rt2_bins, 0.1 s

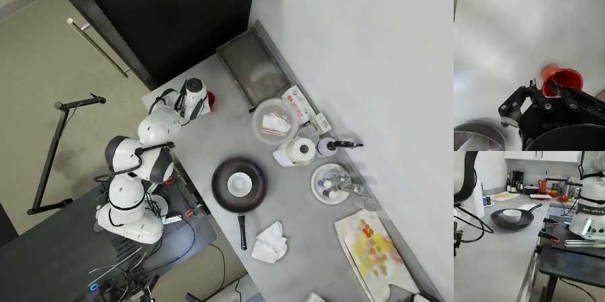R 512 332 69, 0 -1 -100, 87 50 0, 40. Camera 424 -24 1433, 5 5 -100, 84 -55 1

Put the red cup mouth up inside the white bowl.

0 128 128 128 128 128 128 139
